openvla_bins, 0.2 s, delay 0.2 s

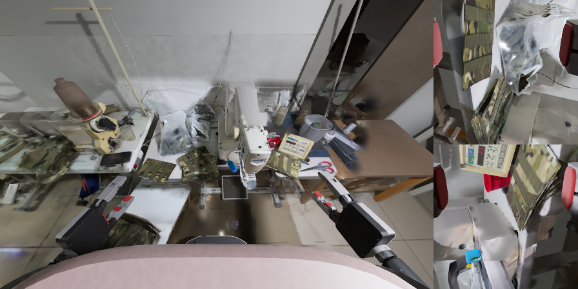R 464 180 666, -8 -50 86, 3 86 51, 106. L -421 205 681, 13 -50 86, 5 -86 -50, 106. Base. Camera 763, 0 -64 -77

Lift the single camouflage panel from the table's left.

128 128 129 128 128 128 255 128 131 129 127 128 128 255 128 128 128
